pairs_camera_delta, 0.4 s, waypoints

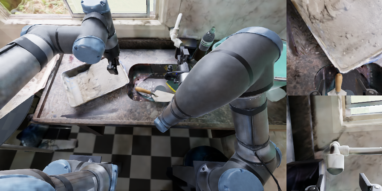R 205 -236 741, 1 -87 49, 2 -49 -87, 59. L -132 -133 667, 2 41 91, 6 -91 41, 52. Camera 743, -3 -44 -90

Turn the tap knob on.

R: position x=-1 y=+0 z=+2 rotation rx=-0.8 ry=-0.2 rz=+0.3 grip=+1 | L: position x=+0 y=+0 z=+0 rotation rx=+0.0 ry=+0.0 rz=+0.1 grip=+1
